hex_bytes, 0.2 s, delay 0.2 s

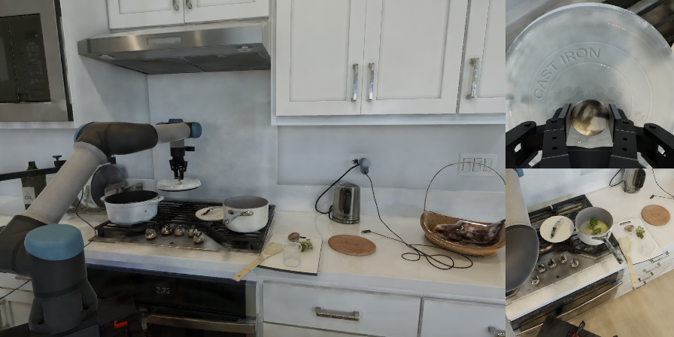R -400 293 1481, 0 100 -1, 76 -1 -65, 36. Camera 512, 0 17 99, 100 1 0

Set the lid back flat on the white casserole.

7FA7F87F8800800800FFD
